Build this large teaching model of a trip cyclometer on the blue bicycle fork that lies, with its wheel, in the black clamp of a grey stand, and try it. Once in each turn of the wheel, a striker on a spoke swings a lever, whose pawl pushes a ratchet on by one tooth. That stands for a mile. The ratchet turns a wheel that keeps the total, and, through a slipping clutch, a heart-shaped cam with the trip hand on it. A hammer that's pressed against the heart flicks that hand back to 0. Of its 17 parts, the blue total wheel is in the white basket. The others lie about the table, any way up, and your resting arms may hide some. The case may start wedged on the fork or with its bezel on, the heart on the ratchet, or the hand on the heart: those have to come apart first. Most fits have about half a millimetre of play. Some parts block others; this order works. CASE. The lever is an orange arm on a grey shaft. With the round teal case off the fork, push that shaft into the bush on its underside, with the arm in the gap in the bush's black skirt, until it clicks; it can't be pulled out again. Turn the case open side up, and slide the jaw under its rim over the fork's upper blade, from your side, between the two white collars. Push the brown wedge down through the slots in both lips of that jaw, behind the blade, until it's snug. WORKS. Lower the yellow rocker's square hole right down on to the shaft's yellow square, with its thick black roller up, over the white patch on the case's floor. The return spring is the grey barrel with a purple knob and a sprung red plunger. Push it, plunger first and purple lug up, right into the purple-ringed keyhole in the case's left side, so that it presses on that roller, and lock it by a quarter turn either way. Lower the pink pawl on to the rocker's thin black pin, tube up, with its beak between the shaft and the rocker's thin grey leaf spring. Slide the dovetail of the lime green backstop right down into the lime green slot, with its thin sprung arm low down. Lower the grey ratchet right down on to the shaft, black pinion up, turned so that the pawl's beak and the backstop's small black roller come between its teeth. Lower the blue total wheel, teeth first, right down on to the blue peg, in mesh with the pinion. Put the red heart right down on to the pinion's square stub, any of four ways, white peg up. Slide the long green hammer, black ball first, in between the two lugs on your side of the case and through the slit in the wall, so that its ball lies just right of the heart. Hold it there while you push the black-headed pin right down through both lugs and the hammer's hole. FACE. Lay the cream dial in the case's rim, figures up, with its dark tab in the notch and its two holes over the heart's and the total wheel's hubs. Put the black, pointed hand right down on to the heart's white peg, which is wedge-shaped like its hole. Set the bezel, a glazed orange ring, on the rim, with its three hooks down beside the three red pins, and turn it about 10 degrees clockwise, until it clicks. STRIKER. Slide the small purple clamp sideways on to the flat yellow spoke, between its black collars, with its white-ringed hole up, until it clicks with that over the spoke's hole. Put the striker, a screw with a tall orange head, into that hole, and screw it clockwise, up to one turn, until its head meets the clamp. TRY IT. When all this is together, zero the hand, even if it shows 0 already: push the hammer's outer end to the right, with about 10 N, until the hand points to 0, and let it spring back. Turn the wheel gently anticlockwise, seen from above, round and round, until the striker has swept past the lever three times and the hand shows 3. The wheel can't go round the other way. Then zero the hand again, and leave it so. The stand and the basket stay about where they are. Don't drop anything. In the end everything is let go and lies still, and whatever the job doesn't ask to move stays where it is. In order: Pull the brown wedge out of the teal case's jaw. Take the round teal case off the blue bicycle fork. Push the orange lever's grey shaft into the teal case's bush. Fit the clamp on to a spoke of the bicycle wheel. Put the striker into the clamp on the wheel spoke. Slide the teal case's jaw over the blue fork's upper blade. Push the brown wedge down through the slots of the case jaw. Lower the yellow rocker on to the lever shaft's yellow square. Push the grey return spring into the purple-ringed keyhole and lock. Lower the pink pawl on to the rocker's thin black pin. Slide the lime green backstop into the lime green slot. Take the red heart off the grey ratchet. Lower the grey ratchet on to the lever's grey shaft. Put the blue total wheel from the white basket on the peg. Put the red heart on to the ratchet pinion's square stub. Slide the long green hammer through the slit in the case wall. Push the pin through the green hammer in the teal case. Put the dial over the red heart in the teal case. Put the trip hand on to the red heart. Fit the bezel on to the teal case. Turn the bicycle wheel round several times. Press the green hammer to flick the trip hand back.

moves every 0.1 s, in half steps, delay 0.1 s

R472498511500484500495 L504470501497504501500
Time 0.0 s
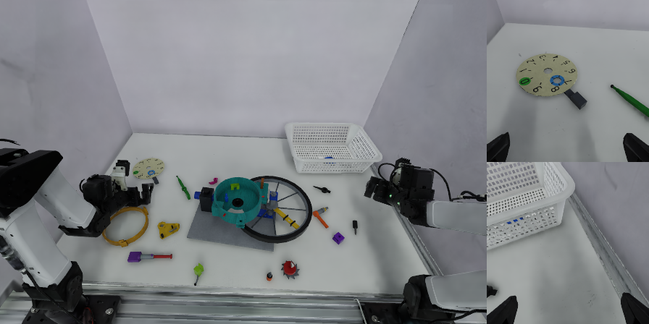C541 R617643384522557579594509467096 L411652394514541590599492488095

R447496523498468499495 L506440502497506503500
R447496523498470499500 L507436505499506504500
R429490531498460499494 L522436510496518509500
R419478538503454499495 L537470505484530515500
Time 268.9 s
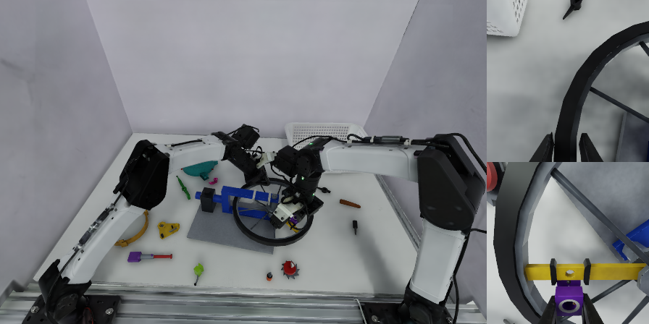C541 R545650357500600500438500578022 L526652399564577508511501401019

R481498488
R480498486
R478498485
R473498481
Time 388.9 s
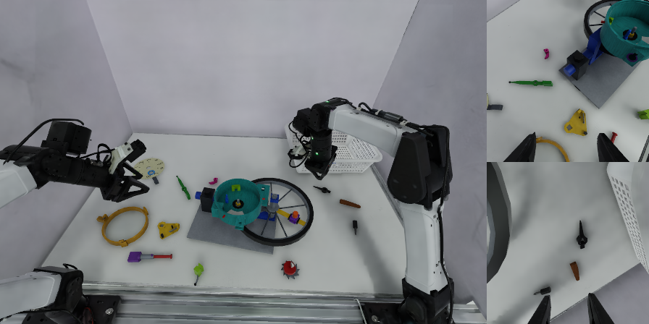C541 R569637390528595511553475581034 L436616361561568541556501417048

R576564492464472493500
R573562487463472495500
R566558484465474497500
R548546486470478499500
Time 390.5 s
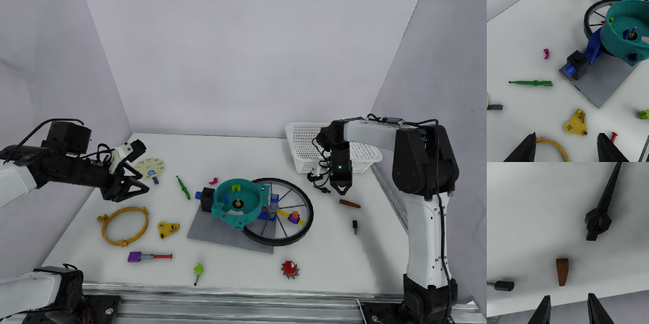C541 R591654389532595494532495595034 L436616361561568541556501417048

R506516485489500500500
R506514485489500500500
R506514485489500500500
R506514485489500500500
R506508485491500501500
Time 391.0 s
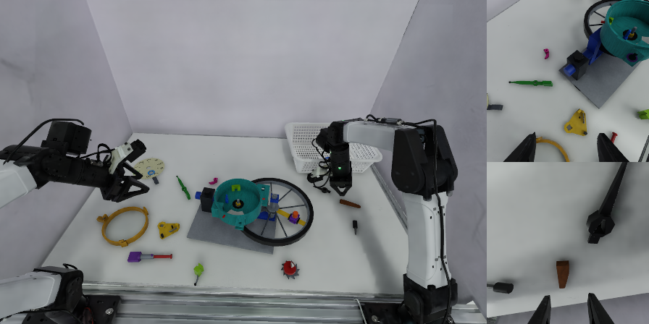C541 R592655388532595493532497595034 L436616361561568541556501417048

R503502486494500500500
R502498490
R500496494
R500496496
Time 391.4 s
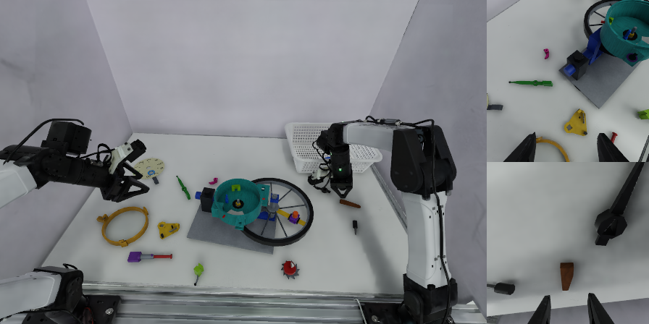C541 R592656387531594490532499595034 L436616361561568541556501417048

R499496497
hold
hold
hold
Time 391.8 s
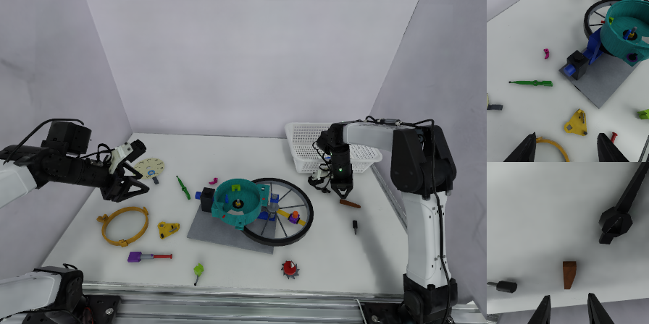C541 R592656386532594489532500595034 L436616361561568541556501417048

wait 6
R504508501
R508518501
R510528502
R512532507
R510524514
R509518516
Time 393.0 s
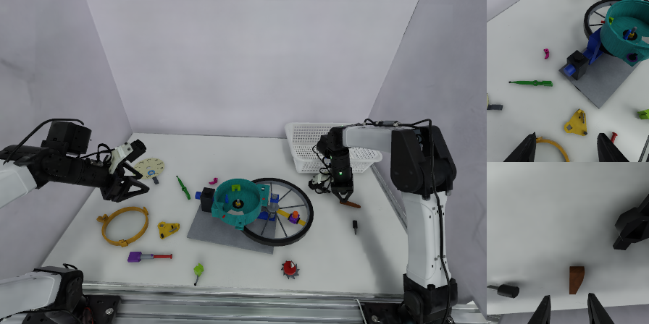C541 R593660384532594487532502595034 L436616361561568541556501417048

R506512517
R506512513
R507512511
R509516510
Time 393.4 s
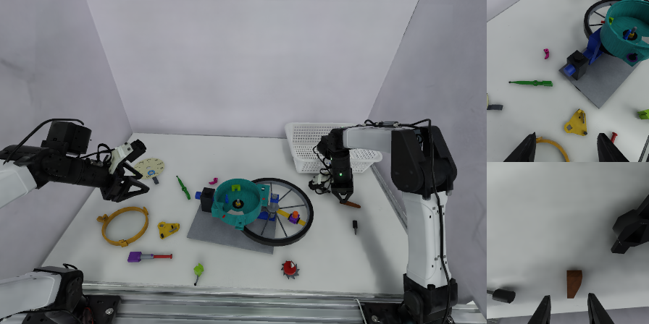C541 R593660385532594488532501595034 L436616361561568541556501417048

R508516512
R511518511
R510518512
R511520511
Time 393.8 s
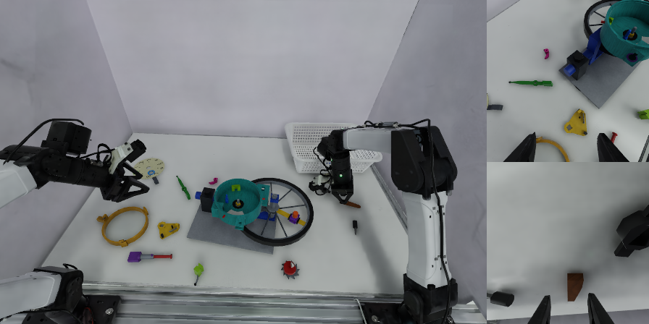C541 R594662385532594488532501595034 L436616361561568541556501417048

R510520512
R509522510
R509522510
R509522510
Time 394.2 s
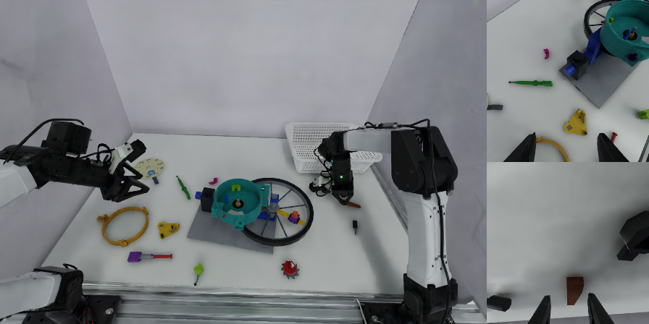C541 R594663385531594488532501595034 L436616361561568541556501417048

R511522511
R510520512
R509518510
R507516511
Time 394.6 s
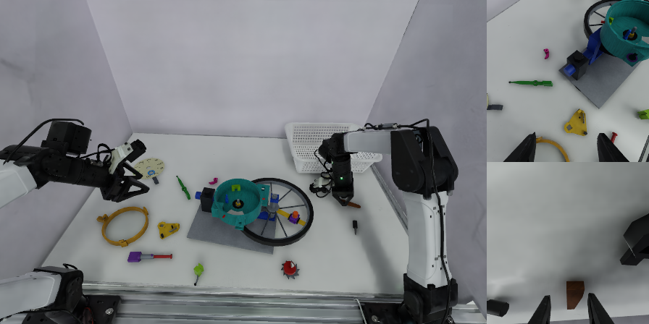C541 R595664385531594489532501595034 L436616361561568541556501417048

R507516509
R507514509
R507514509
R508514507
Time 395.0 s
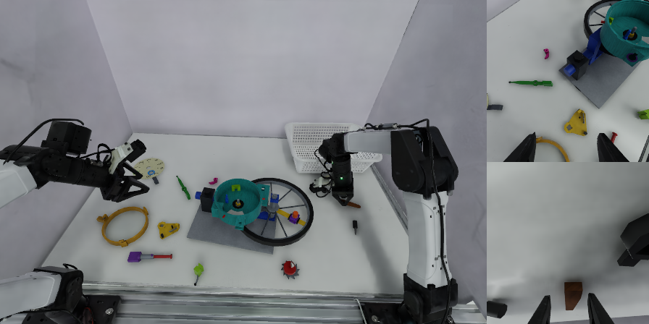C541 R595664385531594489532500595034 L436616361561568541556501417048

R505512504
R504506501
hold
hold
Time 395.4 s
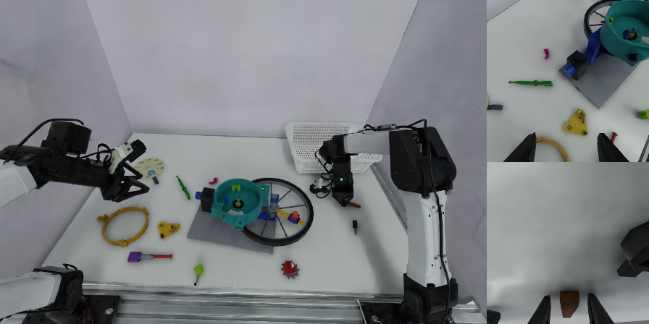C541 R596666386531595489532500595034 L436616361561568541556501417048

hold
R500498500498500499466
R500498500498500499466
R500498500498500499481
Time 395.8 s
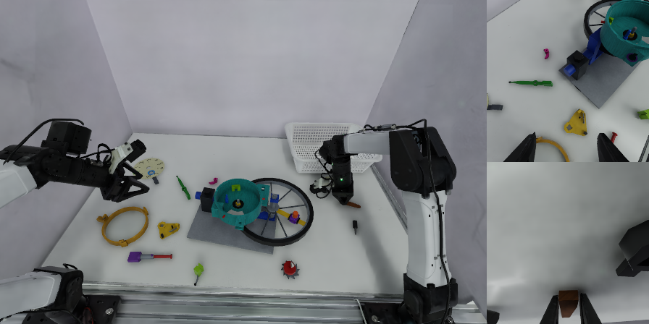C541 R596666386531594490532500595017 L436616361561568541556501417048

R500498500498502499486
R500498500498502499486
R500498500498502499486
hold
hold
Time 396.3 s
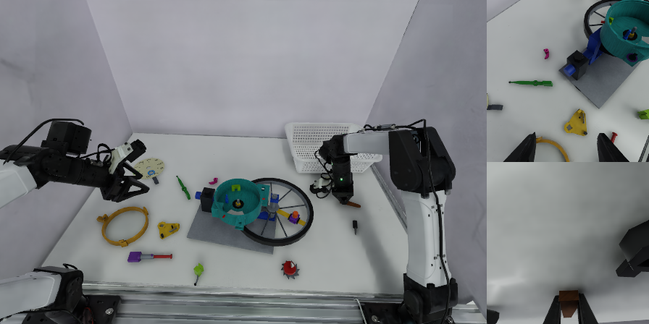C541 R596666386532594489532500595015 L436616361561568541556501417048

hold
hold
hold
R491464501503502503490
R485432501505502508490
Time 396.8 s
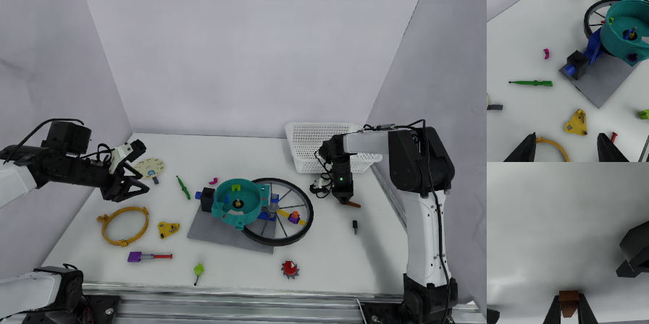C541 R596666386532594488532501595015 L436616361561568541556501417048

R466430506515506523490
R445438509523510536490
R427446511531512548490
R419456512533514553490
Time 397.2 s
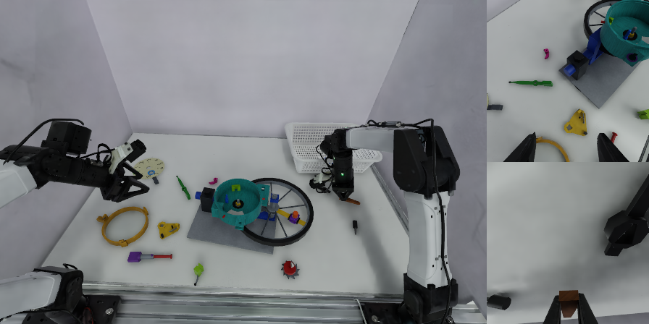C541 R593660386525596490535500594015 L436616361561568541556501417048

R411464516534512558490
R404464523537510561490
R402456527538508564490
R400448528540506564490
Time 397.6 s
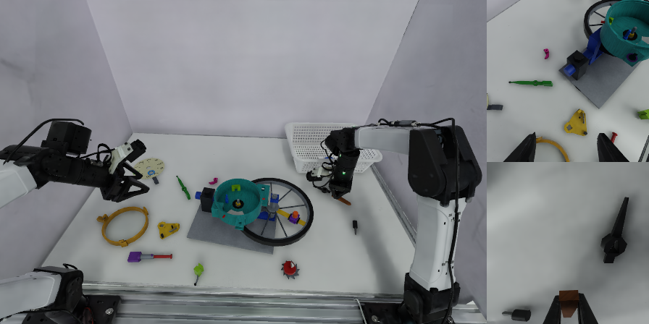C541 R584658385504600499541499591015 L436616361561568541556501417048

R400436528539504566490
R398430526539502566490
R400418516538496568490
R402410504536490569490
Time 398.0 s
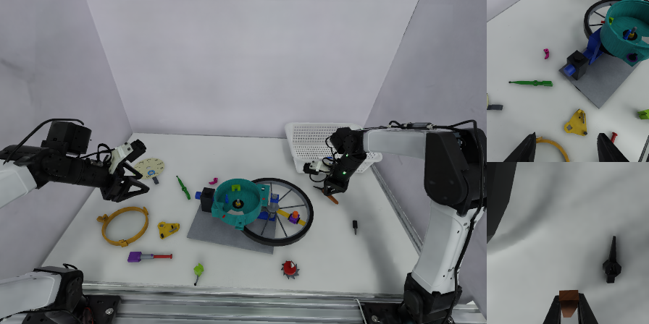C541 R575654386481598511546499589015 L436616361561568541556501417048

R402400493536484569490
R401394490536480569490
R402392487536478569490
R399392483535478571490
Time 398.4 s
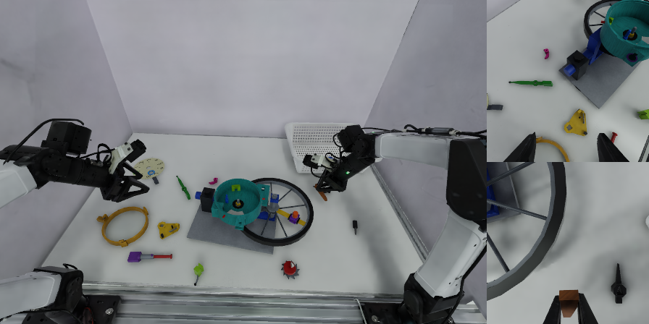C541 R564644383454586520542501591015 L436616361561568541556501417048

R394392481533476570490
R389388477535476571490
R378382478535474571490
R372378475535472571490
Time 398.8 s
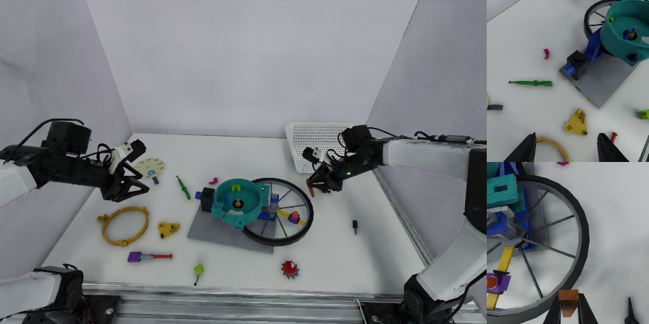C541 R554636380435572524537503593015 L436616361561568541556501417048

R401394486532478557490
R404404489529480547490
R405414490526482540490
R396414486524480539490
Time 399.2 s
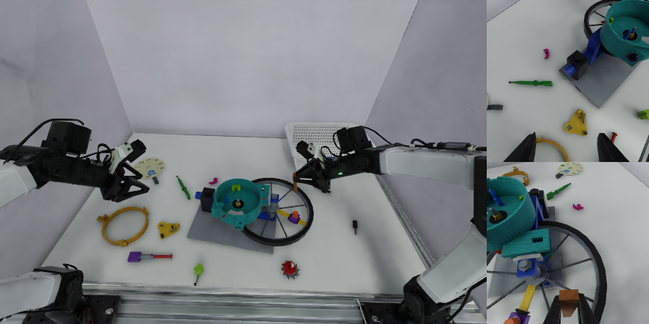C541 R541628379420556524531503595015 L436616361561568541556501417048

R393422479521478536490
R405432481518482532490
R418442484515484529490
R430444488515486527490
